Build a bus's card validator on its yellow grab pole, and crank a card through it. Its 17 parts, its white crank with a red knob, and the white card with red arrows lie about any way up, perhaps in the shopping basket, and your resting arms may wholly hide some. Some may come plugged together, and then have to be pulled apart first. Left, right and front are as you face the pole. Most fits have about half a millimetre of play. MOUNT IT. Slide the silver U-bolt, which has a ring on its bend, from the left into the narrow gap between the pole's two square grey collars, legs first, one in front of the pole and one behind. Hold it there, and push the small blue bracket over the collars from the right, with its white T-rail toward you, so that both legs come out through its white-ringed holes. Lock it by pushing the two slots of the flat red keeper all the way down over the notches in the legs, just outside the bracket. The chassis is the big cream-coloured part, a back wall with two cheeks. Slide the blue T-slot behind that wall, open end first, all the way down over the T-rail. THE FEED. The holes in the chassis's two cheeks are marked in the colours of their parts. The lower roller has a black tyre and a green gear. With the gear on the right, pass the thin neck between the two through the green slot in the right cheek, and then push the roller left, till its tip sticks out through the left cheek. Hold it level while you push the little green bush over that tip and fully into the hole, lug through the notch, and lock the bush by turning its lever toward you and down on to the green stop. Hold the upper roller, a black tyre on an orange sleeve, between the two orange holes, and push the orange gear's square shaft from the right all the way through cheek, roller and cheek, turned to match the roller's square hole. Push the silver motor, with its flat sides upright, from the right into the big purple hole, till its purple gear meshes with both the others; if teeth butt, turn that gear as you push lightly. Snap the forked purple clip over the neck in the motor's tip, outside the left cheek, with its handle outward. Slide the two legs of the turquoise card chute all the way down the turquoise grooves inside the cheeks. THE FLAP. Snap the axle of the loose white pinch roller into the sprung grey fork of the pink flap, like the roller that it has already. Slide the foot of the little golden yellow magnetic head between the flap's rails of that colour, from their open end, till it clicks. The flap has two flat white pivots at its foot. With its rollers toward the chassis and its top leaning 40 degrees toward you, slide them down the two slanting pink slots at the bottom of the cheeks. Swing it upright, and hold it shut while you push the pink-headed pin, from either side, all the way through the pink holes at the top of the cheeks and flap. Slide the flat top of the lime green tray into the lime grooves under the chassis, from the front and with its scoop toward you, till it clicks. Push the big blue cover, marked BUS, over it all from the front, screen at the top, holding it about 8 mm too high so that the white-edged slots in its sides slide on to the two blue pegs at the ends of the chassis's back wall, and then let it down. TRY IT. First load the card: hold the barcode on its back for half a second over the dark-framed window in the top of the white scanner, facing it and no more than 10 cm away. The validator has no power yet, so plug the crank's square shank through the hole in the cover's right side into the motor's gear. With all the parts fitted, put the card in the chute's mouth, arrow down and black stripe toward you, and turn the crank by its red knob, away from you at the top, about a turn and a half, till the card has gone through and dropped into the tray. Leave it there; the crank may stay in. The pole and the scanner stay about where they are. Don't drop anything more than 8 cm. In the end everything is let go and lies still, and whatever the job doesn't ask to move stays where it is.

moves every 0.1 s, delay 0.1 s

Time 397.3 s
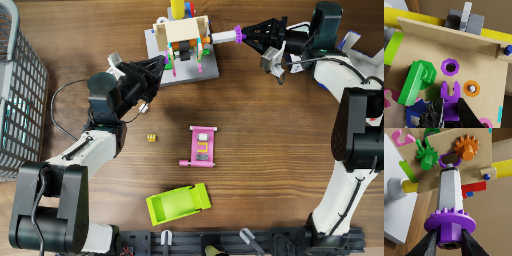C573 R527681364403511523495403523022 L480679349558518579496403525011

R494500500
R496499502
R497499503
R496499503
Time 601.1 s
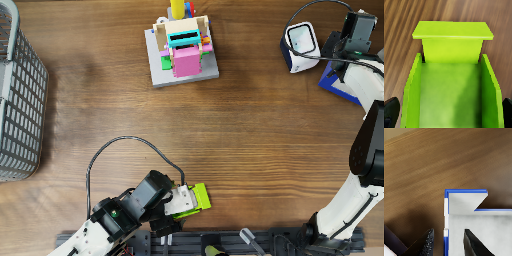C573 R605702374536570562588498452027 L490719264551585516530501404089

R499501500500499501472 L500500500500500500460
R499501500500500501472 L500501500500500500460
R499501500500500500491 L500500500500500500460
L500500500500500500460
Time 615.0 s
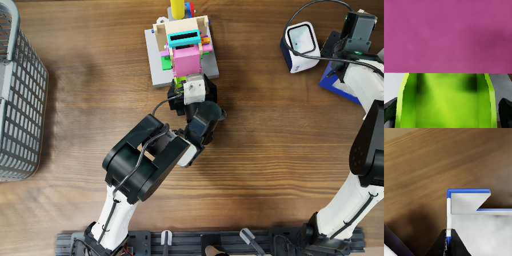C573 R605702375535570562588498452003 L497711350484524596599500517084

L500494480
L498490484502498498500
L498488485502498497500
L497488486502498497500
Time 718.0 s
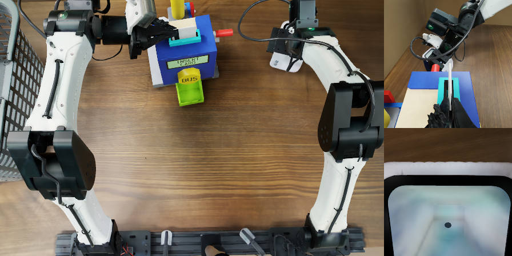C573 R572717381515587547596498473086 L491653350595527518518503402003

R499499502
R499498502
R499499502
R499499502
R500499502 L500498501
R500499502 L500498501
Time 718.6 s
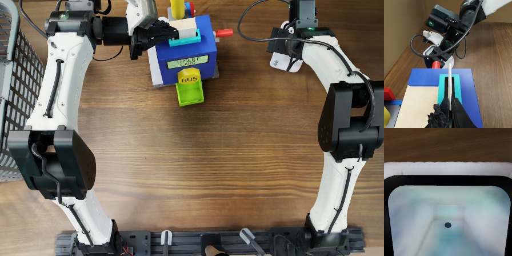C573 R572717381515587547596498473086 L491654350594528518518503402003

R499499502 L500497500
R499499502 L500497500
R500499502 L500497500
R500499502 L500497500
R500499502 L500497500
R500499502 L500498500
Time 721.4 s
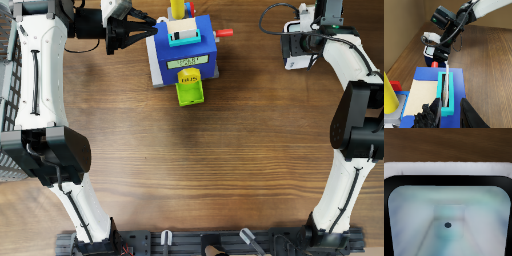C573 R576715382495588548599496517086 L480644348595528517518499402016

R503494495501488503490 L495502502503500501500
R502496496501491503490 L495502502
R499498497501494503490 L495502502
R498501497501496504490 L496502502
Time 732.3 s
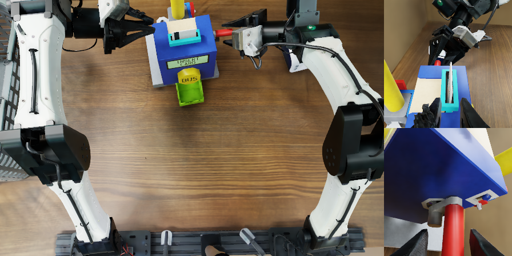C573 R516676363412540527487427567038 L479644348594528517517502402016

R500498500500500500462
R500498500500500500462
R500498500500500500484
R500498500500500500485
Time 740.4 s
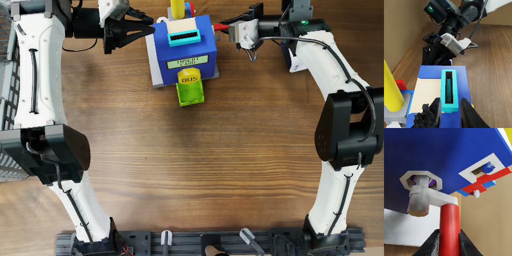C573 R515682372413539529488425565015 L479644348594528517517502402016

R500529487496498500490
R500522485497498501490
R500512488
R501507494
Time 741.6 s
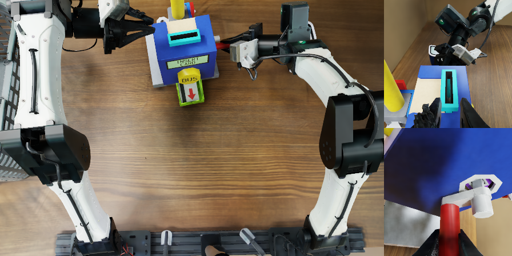C573 R516689363412539527488427567015 L479644348594528517517502402016

R500503500
R500504500
R501504500
R501503500
R500503500
R500503500
R501503500
R501503500
R500503500
R500503500
R500502500
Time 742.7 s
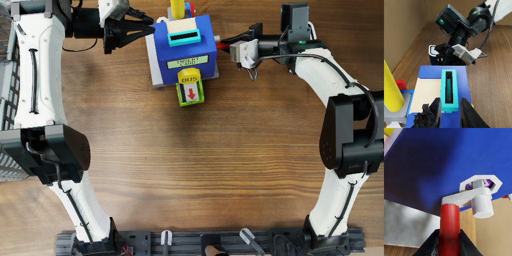C573 R516689363412539527488426567015 L479644348594528517517502402016

R500500500
R500500500500500500520
R500500501500500500520
R500499500500500501516
R498495501
R498494501
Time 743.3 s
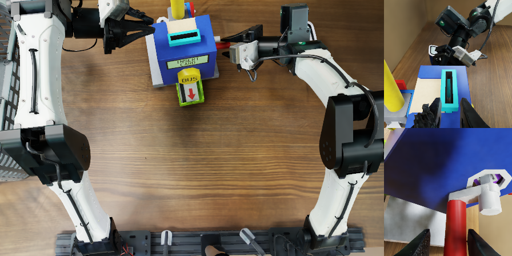C573 R517691363413541527487427568034 L479644348594528517517502402016

R498493501
R503491499
R508490497
R514486494
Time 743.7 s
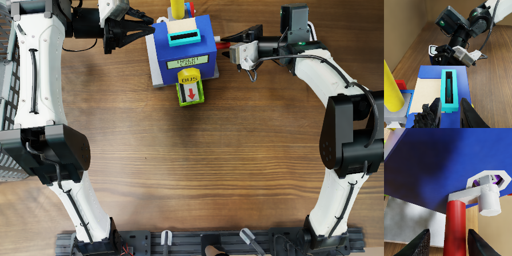C573 R517691363413541527487427568034 L479644348594528517517502402016

R521483494
R521480495503499501500
R517478495505499501500
R513478496505498501500
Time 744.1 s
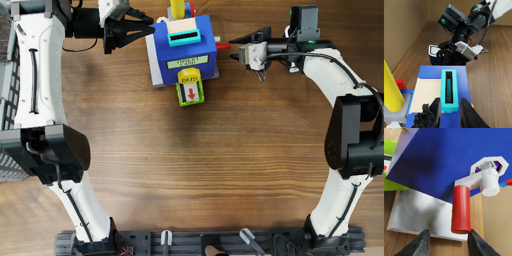C573 R523690361413542526488430570034 L479644348594528517517502402016

R511479496505498501500
R510480497505498501500
R510479499506499501500
R509478499506499502500
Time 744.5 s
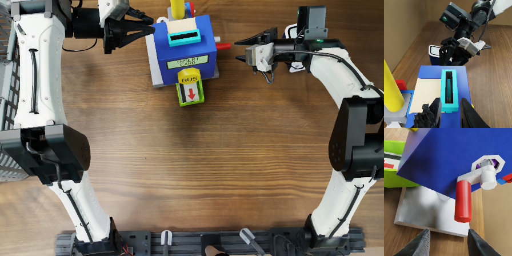C573 R526689359413542525487430571034 L479644348594528517517502402016

R509477499506499502500
R509480498504499502500
R506482499504499501500
R503483501504499501500
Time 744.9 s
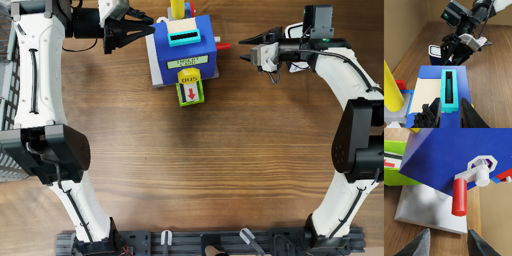C573 R528688359413542526487430570034 L479644348594528517517502402016

R502483502505499501500
R502482502505499501500
R502482502505499501500
R501482502505499501500
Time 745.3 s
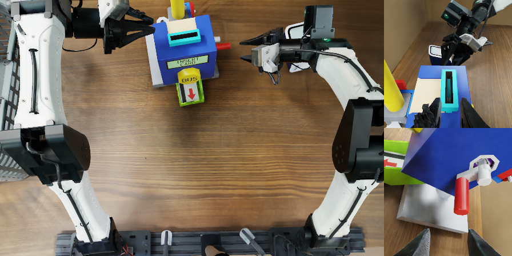C573 R528688358413542525487430570034 L479644348594528517517502402016

R501483503505500501500
R501487503503500501500
R501493502
R501499502
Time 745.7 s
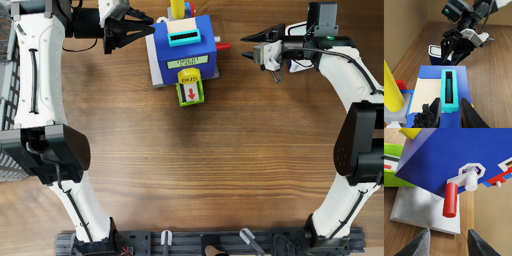C573 R529683359412540527487427567034 L479644348594528517517502402016

R500502500
R500502500
R500502500
R500502500
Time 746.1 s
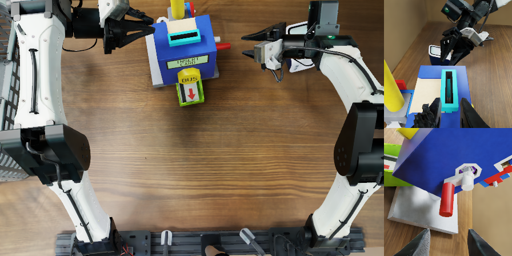C573 R529683359412539527487427567034 L479644348594528517517502402016

R500502500
R500502500
hold
hold
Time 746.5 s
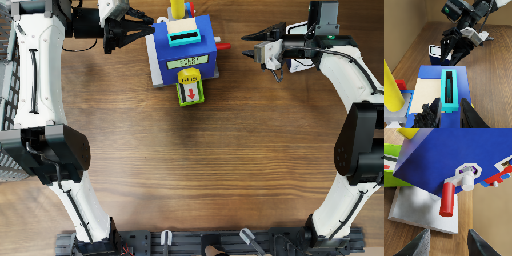C573 R529683359412539527487427567034 L479644348594528517517502402016

hold
hold
hold
hold
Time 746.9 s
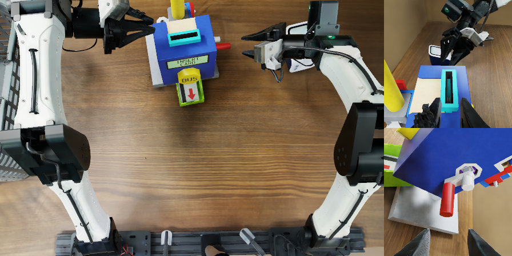C573 R529683359412539527487427567034 L479644348594528517517502402016

done
